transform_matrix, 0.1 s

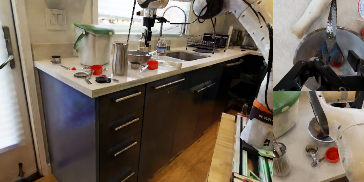R 692 -365 134, 3 -8 -100, -60 80 -8, 47. Camera 137 754 273, 45 -82 -35, -86 -50 7
matrix: -0.802 -0.597 0.031 0.692 -0.597 0.798 -0.081 -0.365 0.024 -0.083 -0.996 0.134; gripper: 0.047

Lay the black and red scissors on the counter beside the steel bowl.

matrix: -0.784 -0.620 0.015 0.692 -0.618 0.779 -0.108 -0.372 0.055 -0.094 -0.994 0.131
